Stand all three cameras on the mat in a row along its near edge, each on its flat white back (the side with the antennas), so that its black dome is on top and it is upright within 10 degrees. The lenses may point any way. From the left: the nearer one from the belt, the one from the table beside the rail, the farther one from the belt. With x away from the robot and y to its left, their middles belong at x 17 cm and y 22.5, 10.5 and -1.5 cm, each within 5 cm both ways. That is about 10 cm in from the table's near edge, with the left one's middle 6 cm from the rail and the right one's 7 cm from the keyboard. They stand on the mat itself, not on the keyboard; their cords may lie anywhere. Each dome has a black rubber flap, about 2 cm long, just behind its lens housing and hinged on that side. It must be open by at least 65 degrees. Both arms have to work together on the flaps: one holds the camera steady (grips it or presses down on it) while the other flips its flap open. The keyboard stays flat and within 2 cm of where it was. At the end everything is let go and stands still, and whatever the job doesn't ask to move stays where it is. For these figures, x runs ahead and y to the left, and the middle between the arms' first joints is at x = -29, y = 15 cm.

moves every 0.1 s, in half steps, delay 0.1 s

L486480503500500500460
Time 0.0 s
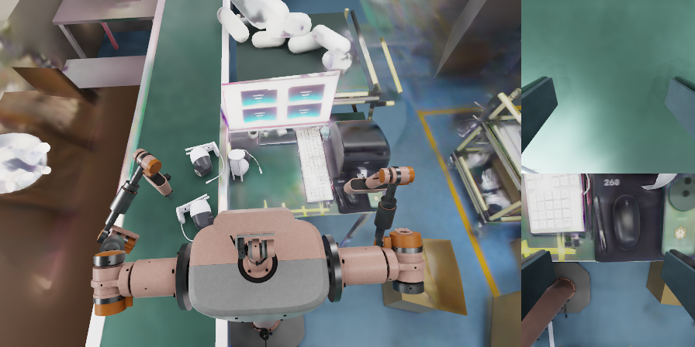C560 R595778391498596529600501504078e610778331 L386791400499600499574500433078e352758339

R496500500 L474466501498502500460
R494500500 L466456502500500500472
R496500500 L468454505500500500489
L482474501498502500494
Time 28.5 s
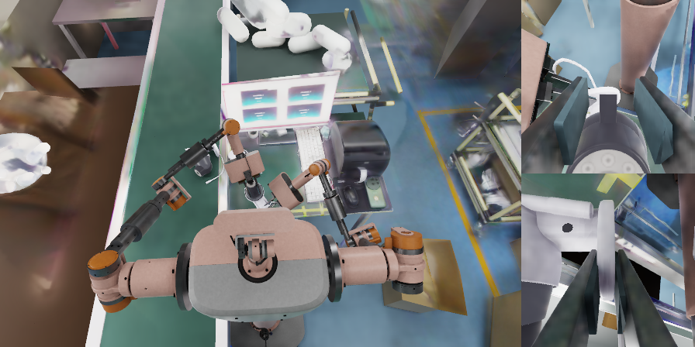C560 R501795383439578484553526420008e585779335 L489768384531572438407511466032e407729376

L483440521
L496480508
hold
hold
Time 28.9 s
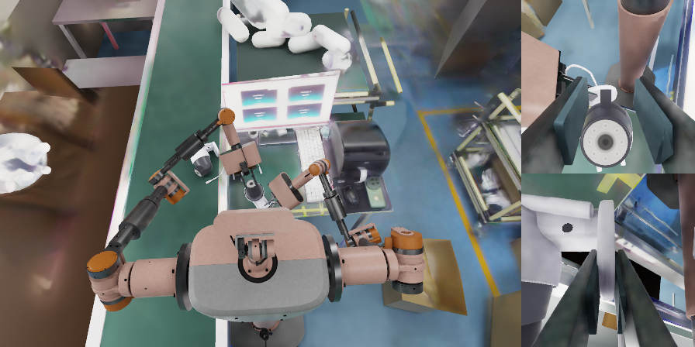C560 R501795383439578484553526420008e584779335 L486757388531573439407511466032e406722378

hold
R490504506496506502493e496500498
R459516516486520505493e480502493
R425530525474538507493e463502486
R403540528466548506493e451502482
R399546523464548506493e449500482
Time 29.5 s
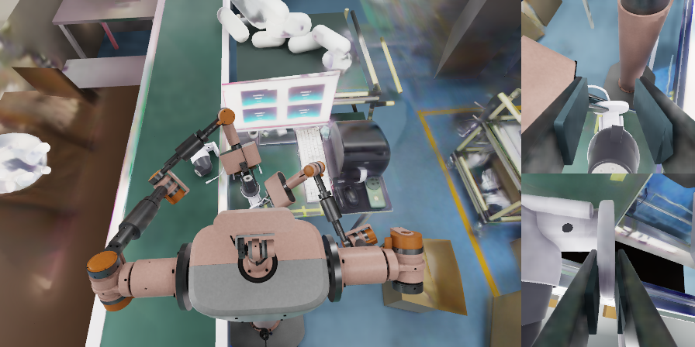C560 R493798387434574487539519410008e581779334 L486757388531573439407511466032e406722378

R413542516470540507493e455500482
R444528507482526503493e471500487
R476514501492510502493e488500495
R494504500
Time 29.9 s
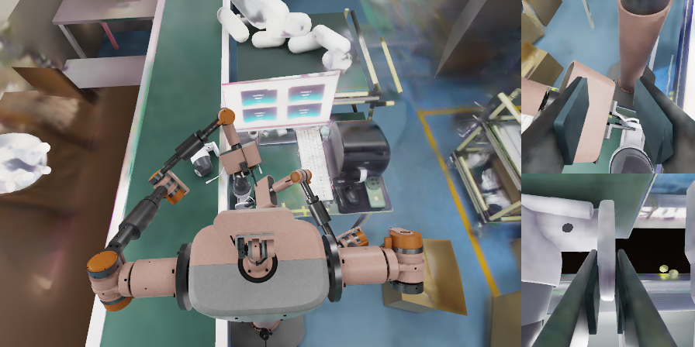C560 R476807390428569492510499401008e573779330 L486757388531573439407511466032e406722378

hold
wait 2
R500502500
R500504498
R500504500
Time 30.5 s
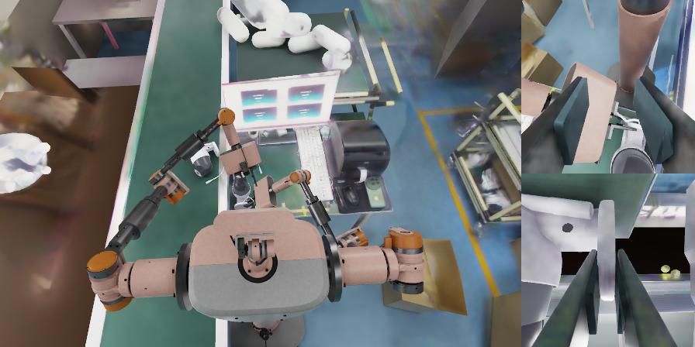C560 R476807390428569492510499401008e573779331 L486757388531573439407511466032e406722378

R500504500e523498515
R500506500e529498519
R502508500
R502508500
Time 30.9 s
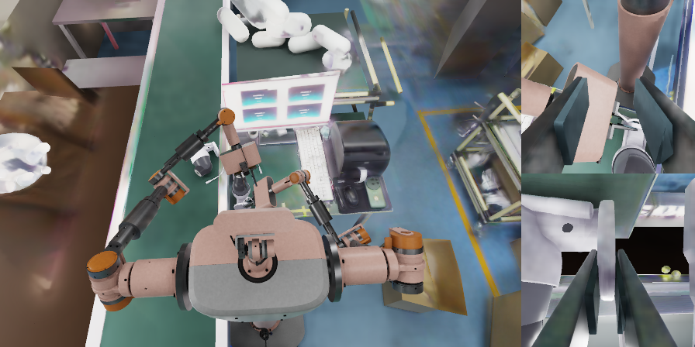C560 R476808390428569492510499401008e576779332 L486757387531573439407511466032e406722378

R500504500
R500504500e515498513
R500506498e519498515
R500506500
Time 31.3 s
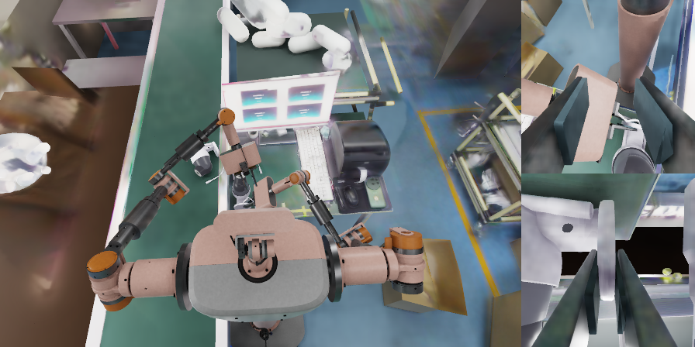C560 R476809390428569492510499401008e577779333 L486757387531573439407511466032e406722378

R500506500
R500506500
R500506500
R500506500e515498513
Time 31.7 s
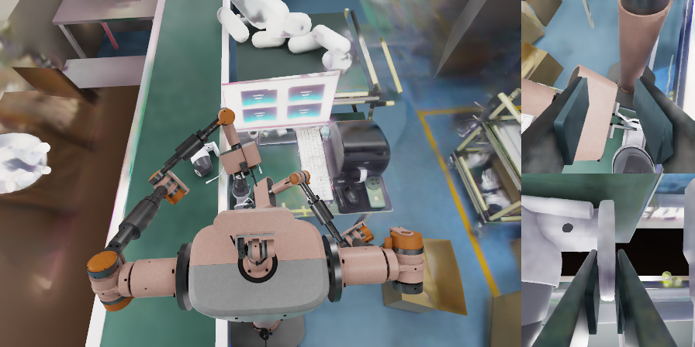C560 R476809390428569492511499401008e579779334 L486757387531573439407511466032e406722378

R502506500e519496515
R502508500
R502508500
R500506500
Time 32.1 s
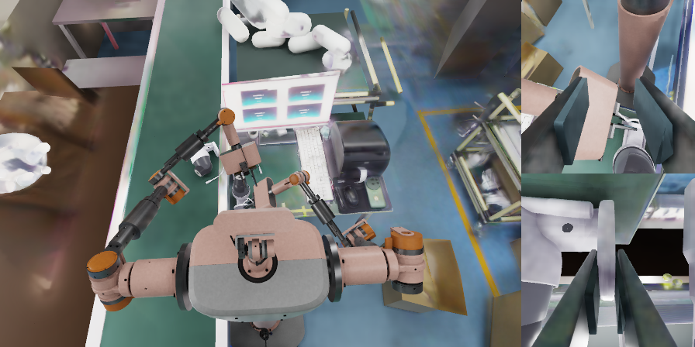C560 R475810390428569492511499401008e581779335 L486757387531573439407511466032e406722378

R500506500
R500506500e512498509
R502506500e514496511
R502508500
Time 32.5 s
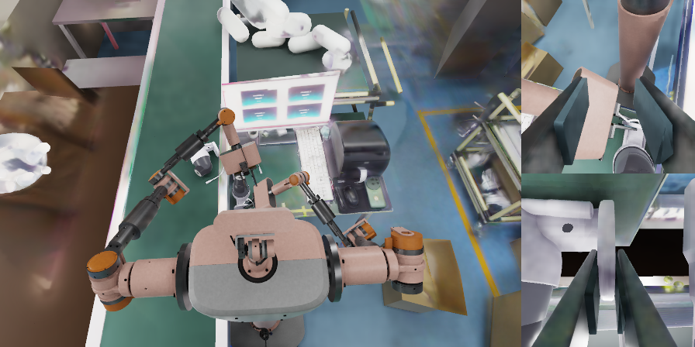C560 R475811390428569492510499401008e582779336 L486757387531573439407511466032e406722378

R502508500
R500506500
R500506500
R502506500
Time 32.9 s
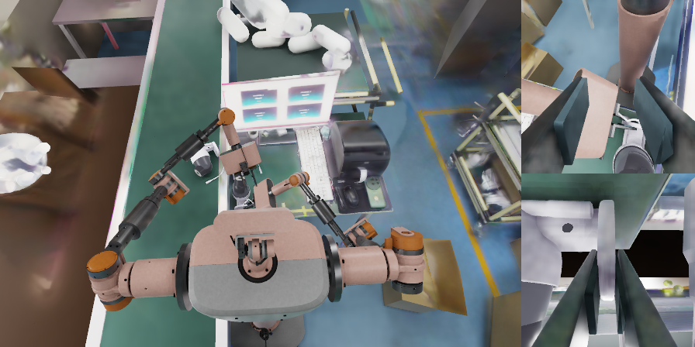C560 R475812390428569492511500401008e583778336 L486757387531573439407511466032e406722378

R502506500e512496511
R500506500e511496513
R502506500
R502502500
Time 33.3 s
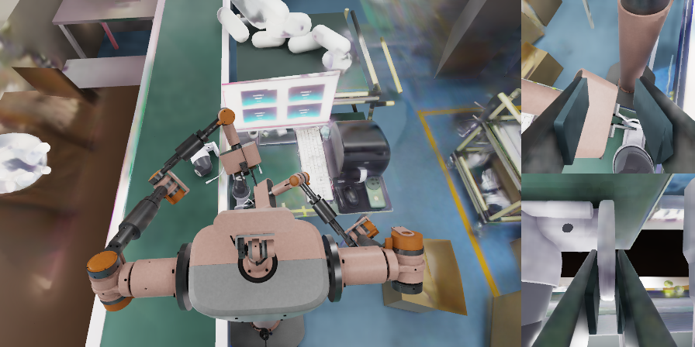C560 R475813390427568492511500401008e585778337 L486757387531573439407511466032e406722378

hold
hold
R500502500498500498524
R500502500498500500524
R502502502500500500512
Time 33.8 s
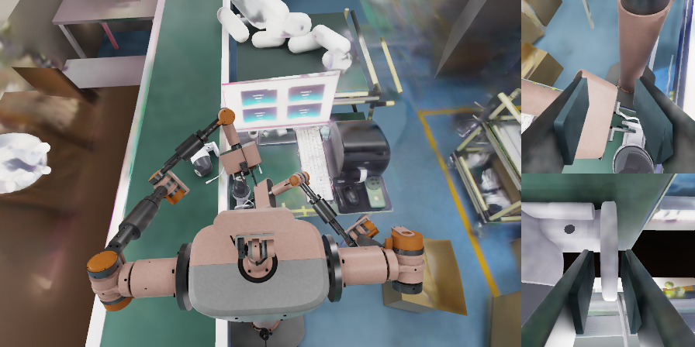C560 R476813390428569492511500401019e585778338 L486757387531573439407511466032e406722378

hold
hold
hold
R508476504
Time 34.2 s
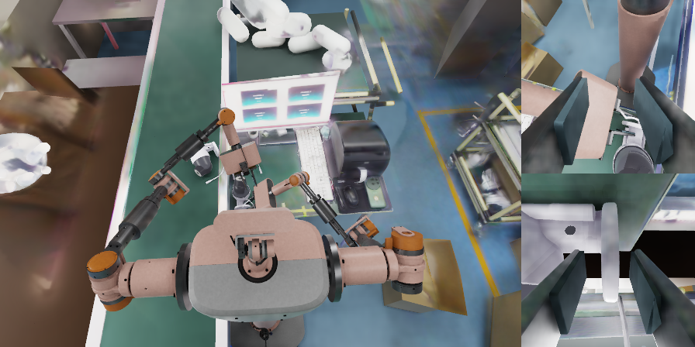C560 R476813390428569492511499401031e585778338 L486757387531573439407511466032e406722378

R516450507
R520436511
R521436513
R514460509
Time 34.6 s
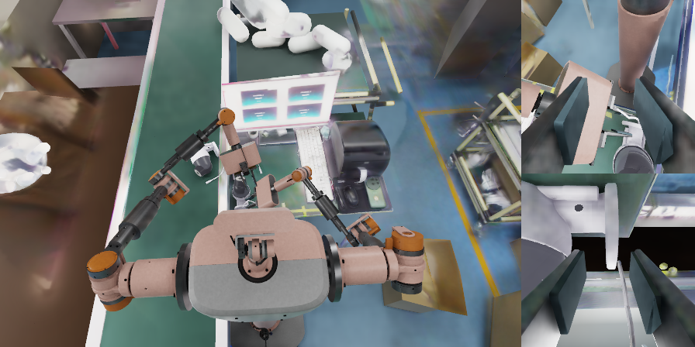C560 R478804391428569492511499401031e586777340 L486757387531573439407511466032e406722378

R504486504
hold
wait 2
L498504502502500502500e502500500
L491518512510500508500e502502500
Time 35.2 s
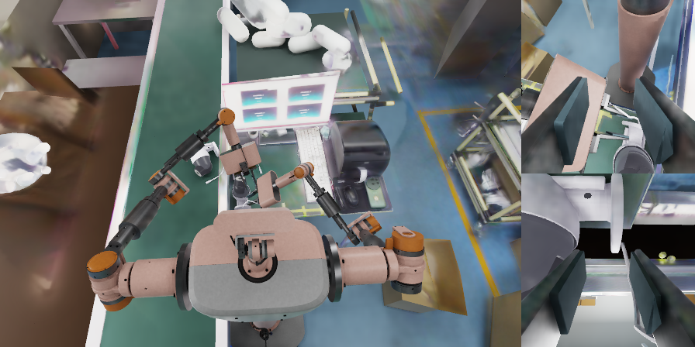C560 R479800393428569492511500401031e587776342 L486757387531573439407511466032e406722378

L483534525519500515500e506502498
L472546539529500521500e508504498
L466550551535500528500e510504498
L463546562541500530500e512504499
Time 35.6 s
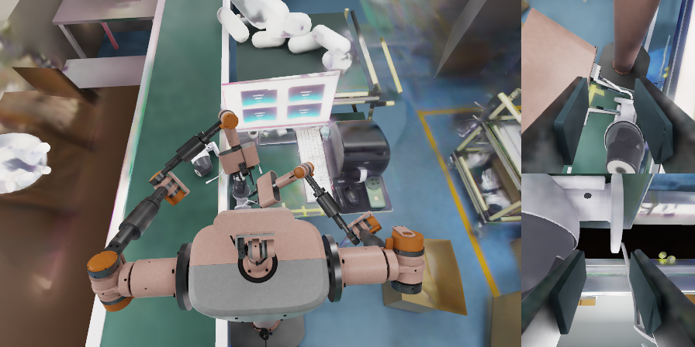C560 R479800393428569492511500401031e587776342 L482764393524582448406506466032e407723378

L461536570543500530500e512506497
L461524572545500528500e510506496
L465512572543500524500e508508496
L469502567541498522500e508506496
